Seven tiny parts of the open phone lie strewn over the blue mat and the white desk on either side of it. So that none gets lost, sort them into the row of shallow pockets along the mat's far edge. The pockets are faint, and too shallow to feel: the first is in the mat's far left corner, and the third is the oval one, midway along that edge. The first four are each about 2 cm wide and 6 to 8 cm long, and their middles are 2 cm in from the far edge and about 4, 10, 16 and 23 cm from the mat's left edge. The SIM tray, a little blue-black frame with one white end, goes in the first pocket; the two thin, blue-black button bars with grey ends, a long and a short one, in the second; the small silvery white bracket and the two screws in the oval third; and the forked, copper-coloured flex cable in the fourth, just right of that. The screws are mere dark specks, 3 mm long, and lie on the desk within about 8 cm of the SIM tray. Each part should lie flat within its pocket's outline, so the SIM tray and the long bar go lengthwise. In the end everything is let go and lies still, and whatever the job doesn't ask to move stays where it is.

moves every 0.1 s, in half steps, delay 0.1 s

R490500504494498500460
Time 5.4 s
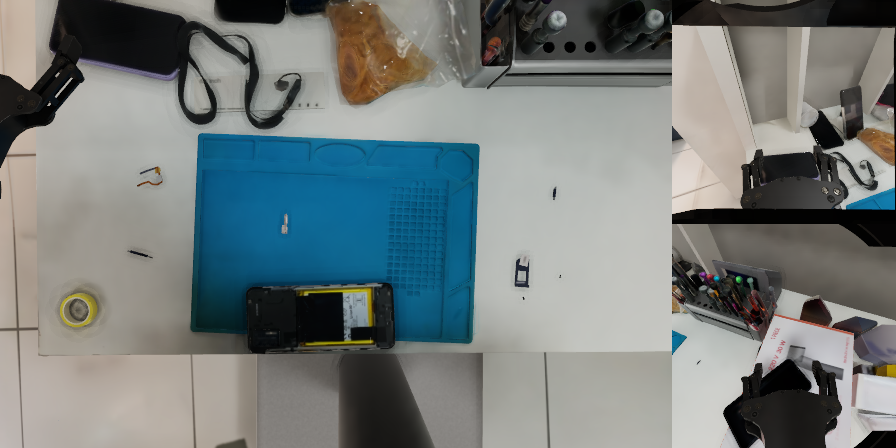C591 R623611265470559575592498539073e610589146 L435616289525529592597496475072e440602150

R478500509487494501460
R454500515477488499462
R438502518469486498481e576454542
R427502515467486500492e578446551
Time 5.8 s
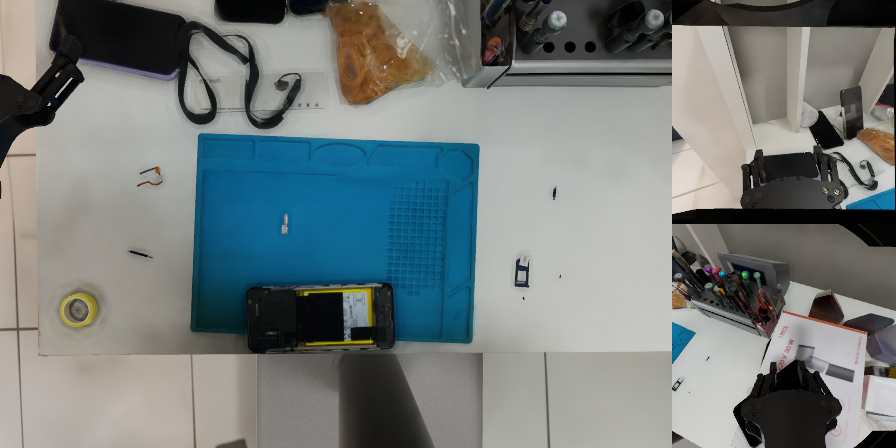C591 R615611267465569563590505544025e618585151 L435616289525529592597496475072e440602150

R429506508466486498500
R447504504477490499500
R448504502480494499500
R435510497476496500500
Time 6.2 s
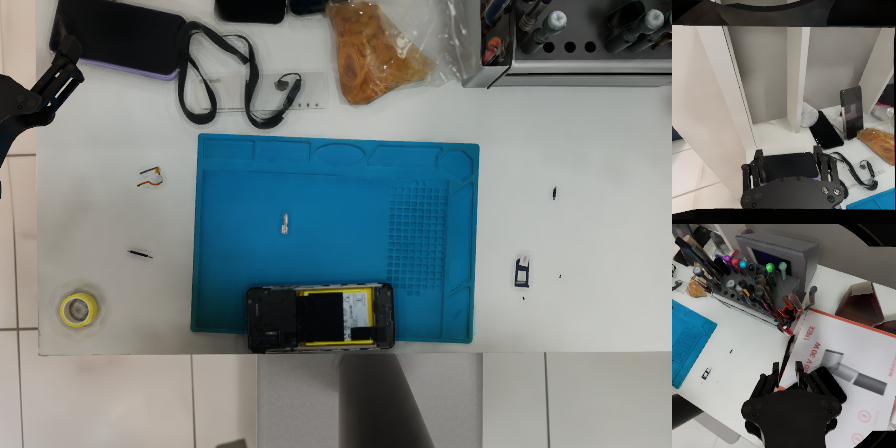C591 R604613268462580546587514547024e629576160 L435616289525529592597496475072e440602150

R434506498477494499500e570404547
R444512489476496495500e574378546
R440522479472498493500e564372556
R429528470469500493500e546390569
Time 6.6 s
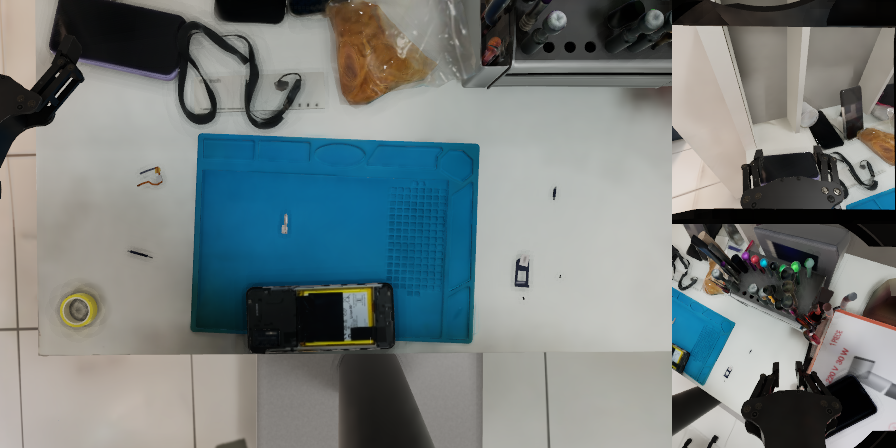C591 R590614267459585534586522547024e638563169 L435616289525529592597496475072e440602150

R452520476478500493500e527422554
R455520474482502492500e513452545
R449520473485502492500
R436520471486500494500
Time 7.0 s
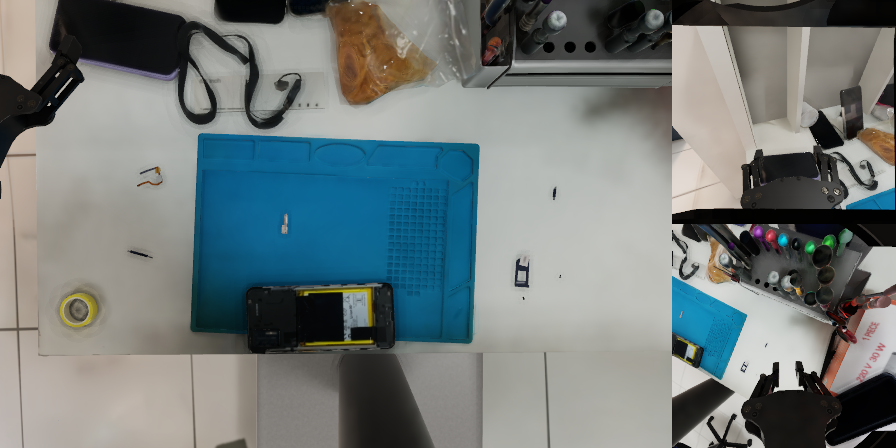C591 R581618263463590523587525542024e642553177 L435616289525529592597496475072e440602150

R455510484492498497500
R458512481495500494500
R452520471493504493500e495504524
R435526459492504494500e493506531
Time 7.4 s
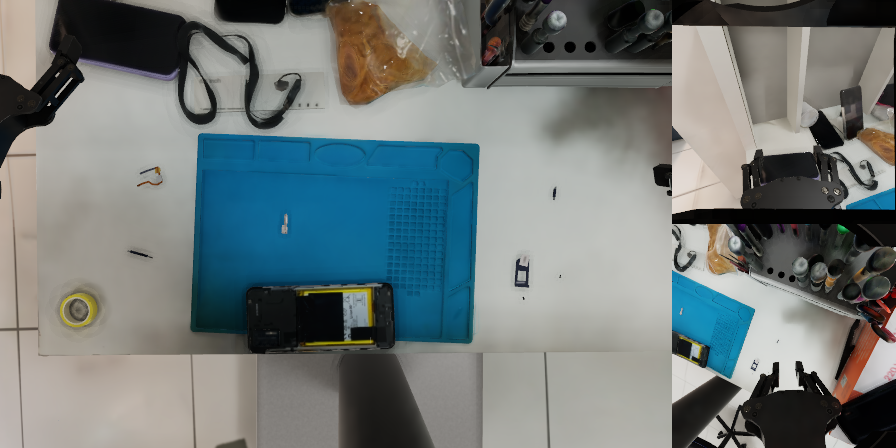C591 R570622257467593517589524538024e640555183 L435616289525529592597496475072e440602150

R463516474495502494500
R463518471499502493500
R459528464499506490500
R445534448496504490500
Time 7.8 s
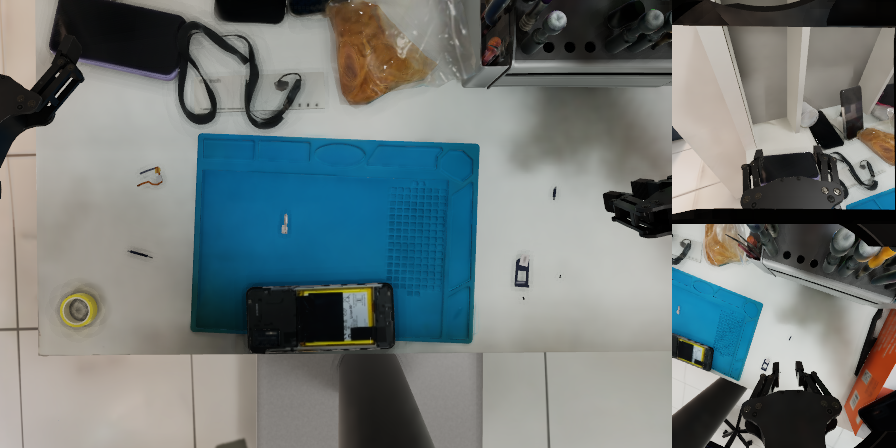C591 R564626252473595516592520534024e639557186 L435616289525529592597496475072e440602150

R463522466499502493500
R471524465500502492500e492508518
R479532462502506487500e491510517
R472530458502502487500
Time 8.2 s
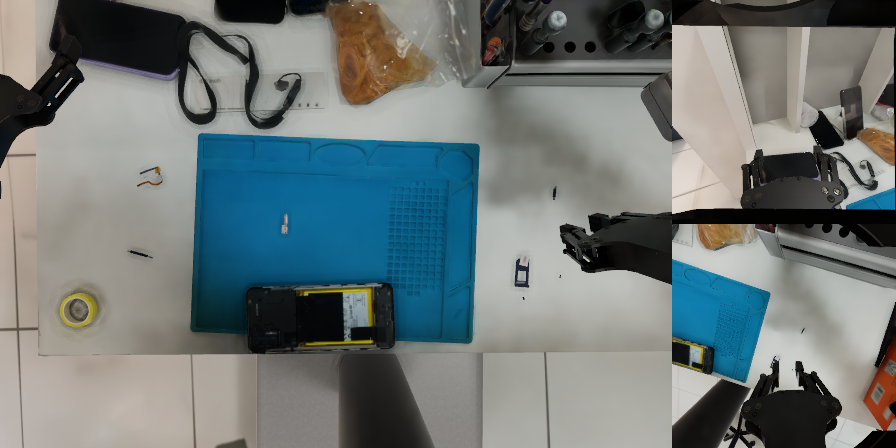C591 R557632244481597517594513530024e636561189 L435616289525529592597496475072e440602150

R476524465503502492500
R482520471500502494500
R490520474500502494500e494504514
R491516481503502494500e496498517
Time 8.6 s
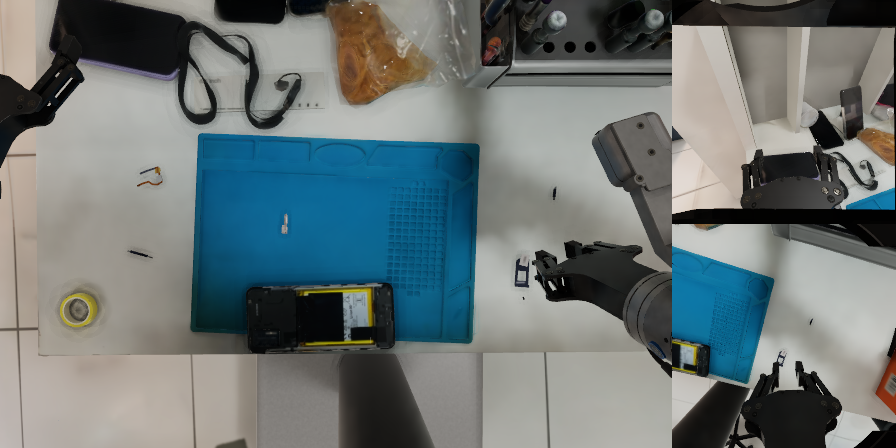C591 R554637238488597519596506528024e634565191 L435616289525529592597496475072e440602150

R495512486503502494500
R498510489
R496508490500500497500
R498508489e498494515
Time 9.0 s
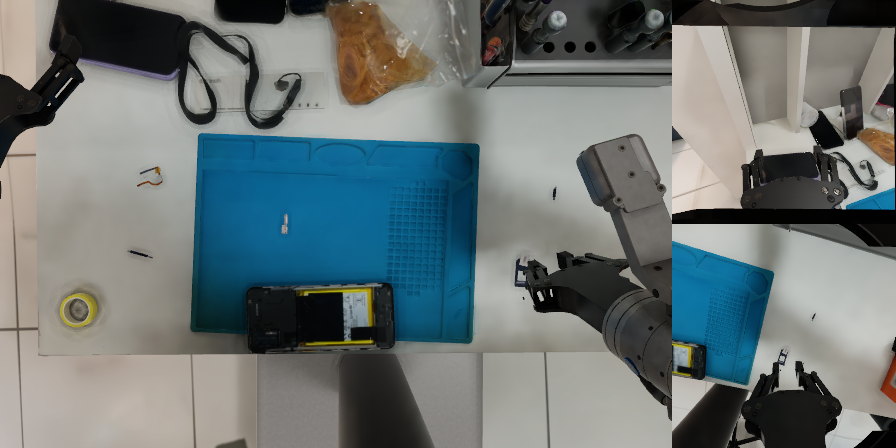C591 R553639236492597521596502527024e633565193 L435616289525529592597496475072e440602150

R496508490500502497500e498492518
R500506494
R499506496502500496500
R499504496
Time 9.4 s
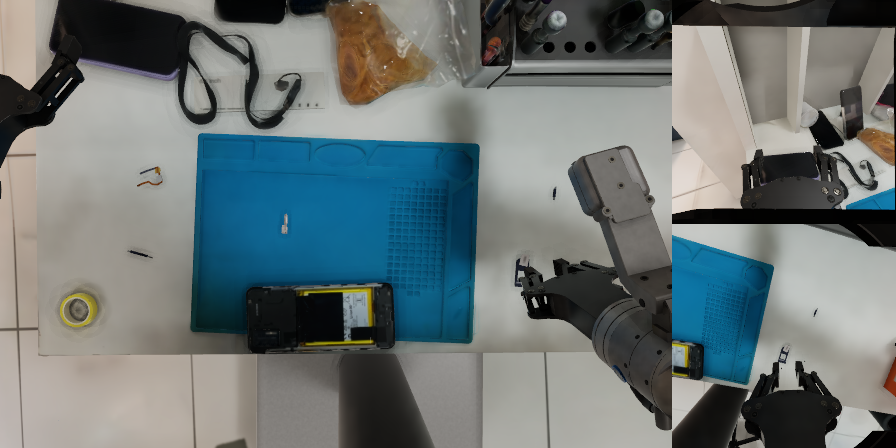C591 R553641235494597522597501526024e633565195 L435616289525529592597496475072e440602150

R497502497e501494507
Re503492506
hold
hold
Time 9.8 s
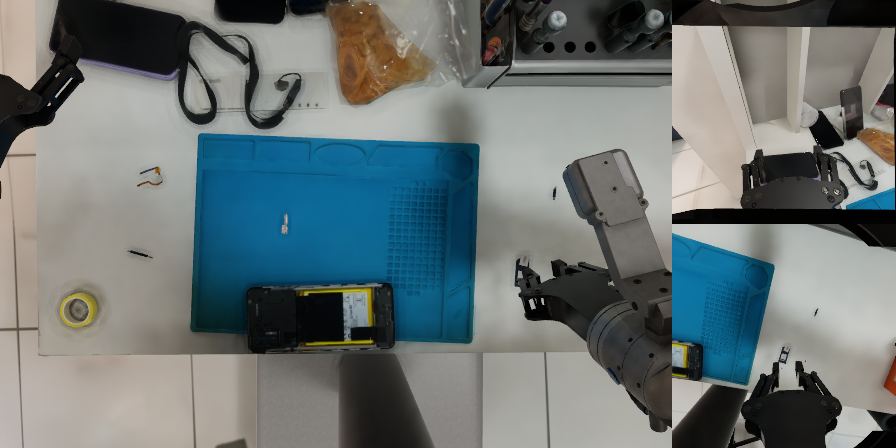C591 R553641234494597522597500526024e632565196 L435616289525529592597496475072e440602150

hold
R500506494500506500500
R500512492500512500500
R498524486500520500500
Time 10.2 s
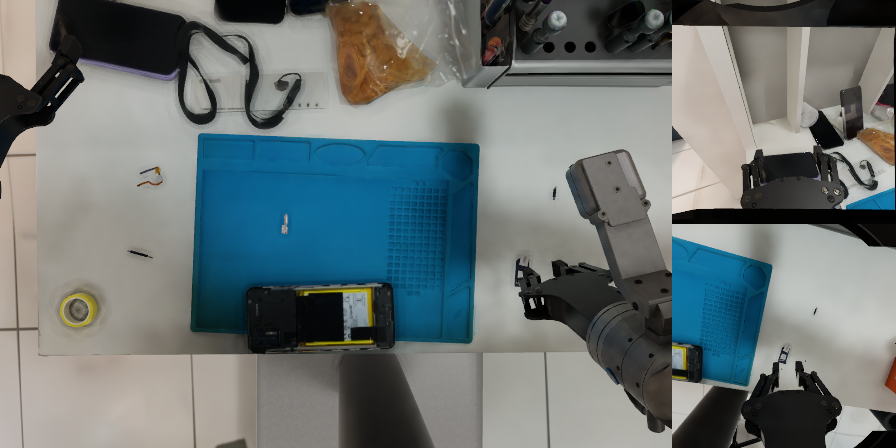C591 R553642234495597522598500522024e632566196 L435616289525529592597496475072e440602150

R495534486500528500500
R497540484499530501500e485516511
R496542487499530501500e484514515
R499530496500522500500
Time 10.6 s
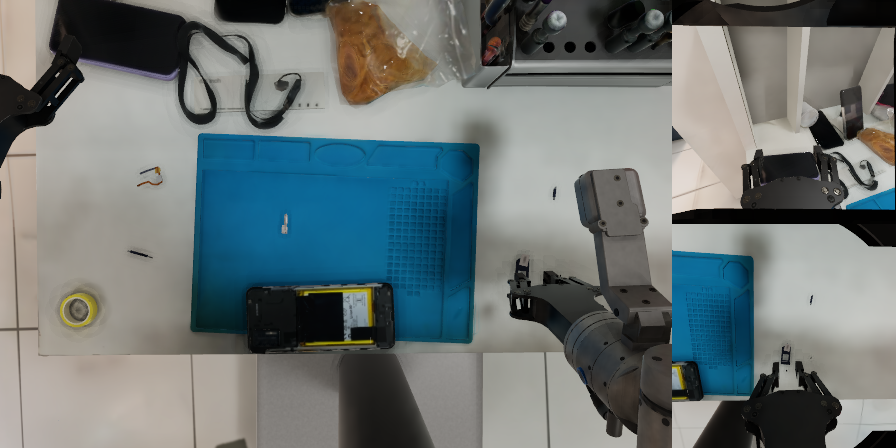C591 R553648232499597523600500503024e630569196 L435616289525529592597496475072e440602150

R497522497500516500500
R499518499500508500500
R499518499e495496515
R499514499e498490521
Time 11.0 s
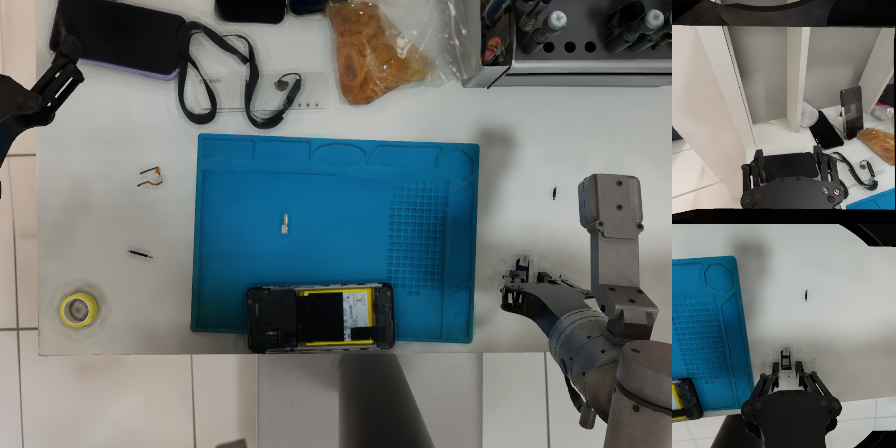C591 R553652231501597523600501493024e628571197 L435616289525529592597496475072e440602150

R500510503
R499506501
R497504500
R497506500500500500487
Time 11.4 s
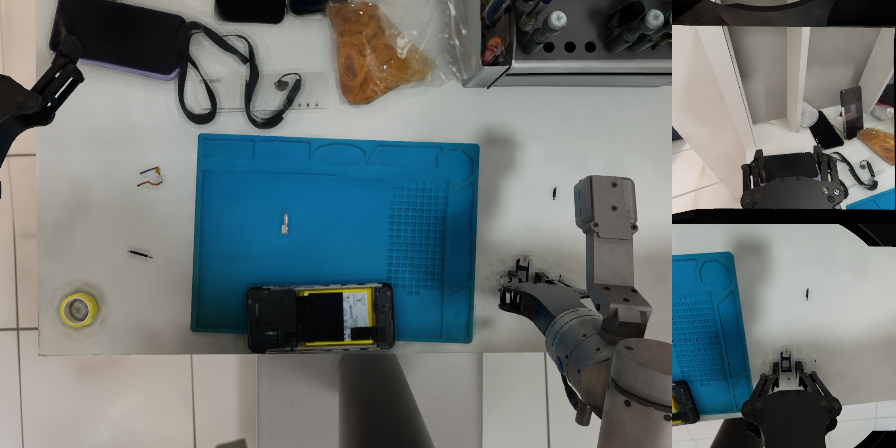C591 R553654231501597523600500493023e628570200 L435616289525529592597496475072e440602150

R499508501500500500487e496488520
R500506500499500499491e497484524
R504504499
R503492500
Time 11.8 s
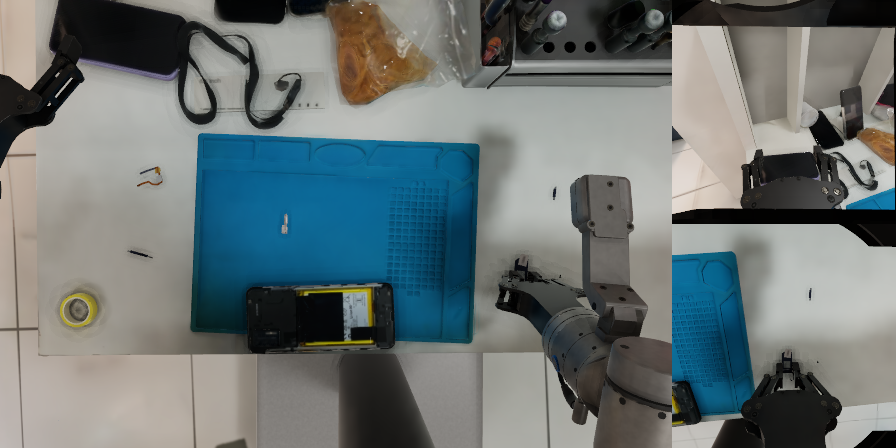C591 R552654231501597523600501494014e628568202 L435616289525529592597496475072e440602150

R504482499
R501470501500500500507
R500464503e508472517
R501476504e505478517
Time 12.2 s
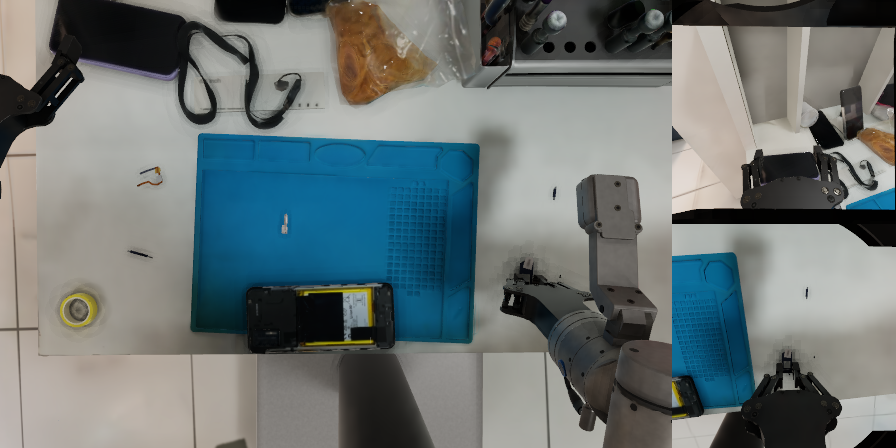C591 R552650230501598522600500493014e628567203 L435616289525529592597496475072e440602150

R503490506
hold
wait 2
R488494505503494500500
R477488510503486500500
